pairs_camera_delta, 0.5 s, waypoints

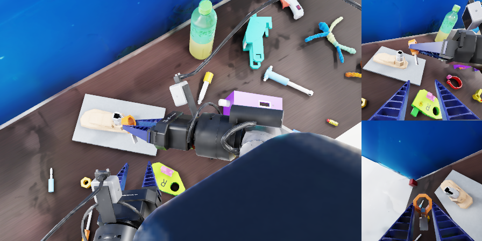R -110 8 753, -94 -18 30, 34 -30 89, 31. L -90 96 722, 8 -72 69, 97 -11 -22, 48. Camera 878, 0 -29 -96

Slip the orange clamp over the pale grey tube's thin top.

R: position x=-36 y=-36 z=+6 rotation rx=+14.9 ry=+18.4 rz=-23.5 grip=-31 | L: position x=-1 y=+1 z=+0 rotation rx=-0.1 ry=+0.1 rz=-0.2 grip=+2
